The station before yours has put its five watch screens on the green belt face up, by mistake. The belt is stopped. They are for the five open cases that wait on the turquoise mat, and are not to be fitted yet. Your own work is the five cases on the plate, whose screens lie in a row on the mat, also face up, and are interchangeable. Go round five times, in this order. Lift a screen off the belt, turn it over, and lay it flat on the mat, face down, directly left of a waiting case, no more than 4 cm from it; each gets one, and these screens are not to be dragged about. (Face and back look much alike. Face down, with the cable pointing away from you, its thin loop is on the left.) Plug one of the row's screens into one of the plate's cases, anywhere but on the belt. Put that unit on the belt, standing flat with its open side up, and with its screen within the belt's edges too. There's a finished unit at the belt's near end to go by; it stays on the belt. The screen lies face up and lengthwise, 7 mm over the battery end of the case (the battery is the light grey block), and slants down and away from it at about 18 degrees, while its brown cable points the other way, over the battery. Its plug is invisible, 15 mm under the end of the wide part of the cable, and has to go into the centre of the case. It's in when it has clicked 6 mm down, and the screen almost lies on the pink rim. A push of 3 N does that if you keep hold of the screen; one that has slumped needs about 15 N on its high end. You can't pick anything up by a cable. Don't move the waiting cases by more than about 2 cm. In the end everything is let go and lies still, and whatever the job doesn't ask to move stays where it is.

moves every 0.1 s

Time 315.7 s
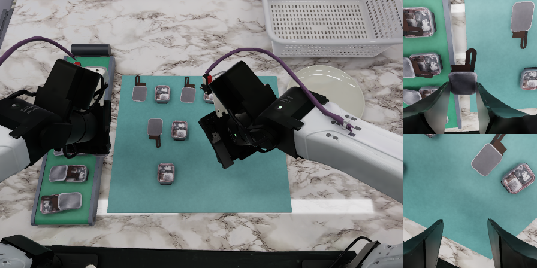C566 R516657310472591531583506556059 L449658313505590544600497495034

R519484512513478510500 L540499485506496497490
R520483514513478511500 L538499486507494497490
R519483514514478511500 L537500486507493497490
R519484513514477511500 L538500486507493496490
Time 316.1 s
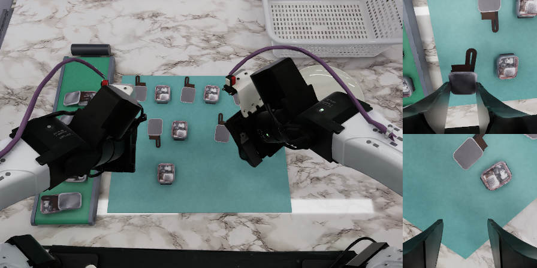C566 R526657312464587533574505567059 L462659305507589545600495493034

R519485512515477510500 L538501486506493496490
R517484512516477510500 L537503487505493497490
R507485510513481509500 L525501494505493498490
R504485509511484508500 L524500497505493498490
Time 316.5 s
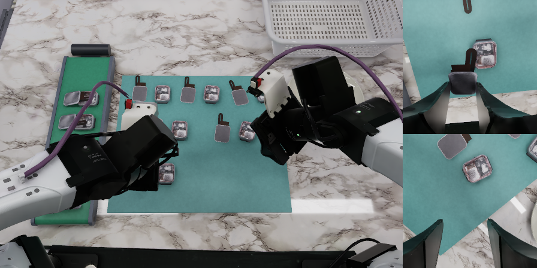C566 R535656315457583535566503575059 L471662298507589545600495494034

R501486508508488507500 L523496500506493497490
R503487507507490507500 L527496498506495497490
R505487506506492506500 L527494500506496497490
R503488504505493506500 L526490504507496496490
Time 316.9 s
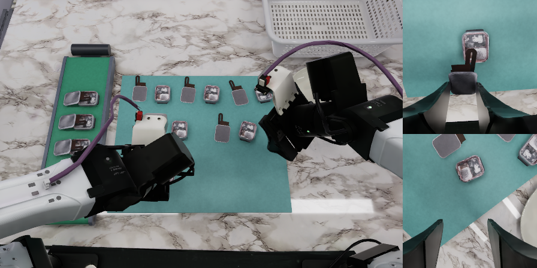C566 R539655317454581535562501578059 L476665294505589545600496496034

R501488502505493505500 L521491507507496496490
R500489501504494505500 L517493508507496496490
R500488501504494505500 L514495509506497496490
R500488501504495505500 L513497509506497496490
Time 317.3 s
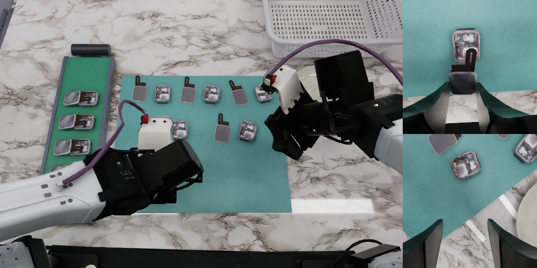C566 R541655317454581535562501579059 L479666294506589546600495498034

R500488501504495506500 L512498508506498497490
R500488502504494506500 L511500506505498498490
R498488501504494506500 L509499506505499499490
R495488501504494505500 L506498506505499499490
